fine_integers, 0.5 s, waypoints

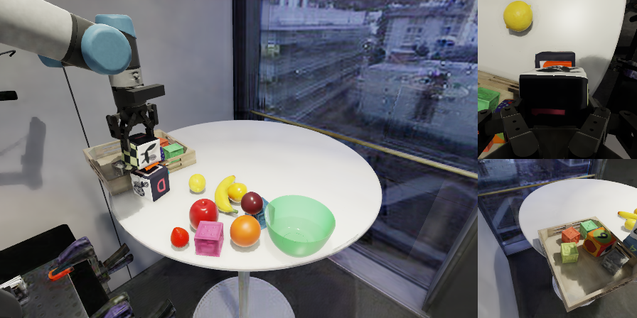R 416 157 164, -1 0 -100, -97 -23 1, 68. Camera 162 -475 452, 63 61 -48, 70 -72 0
41644,15658,16388,24593,-19447,-139,6774

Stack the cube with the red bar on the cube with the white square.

41996,14115,15781,24548,-19666,-59,2815
